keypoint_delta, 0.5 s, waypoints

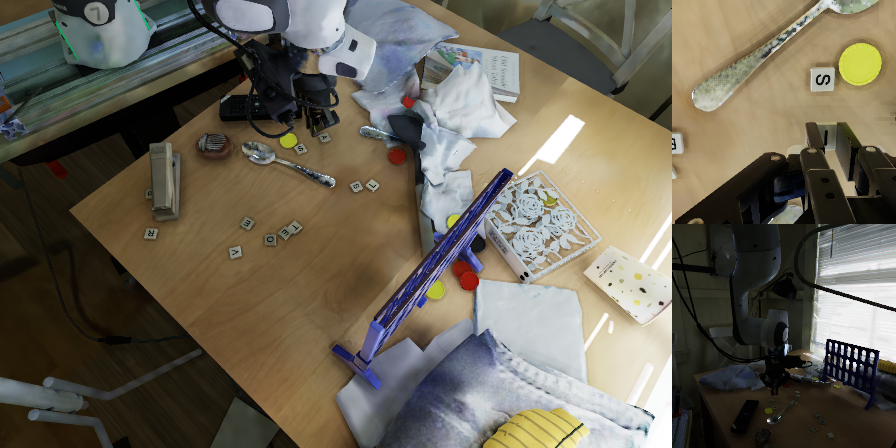R -29 617 518, -2 100 4, -48 -4 87, 17. Camera 676, 2 89 46, 100 -2 0

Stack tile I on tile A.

R511508518496499506515502478
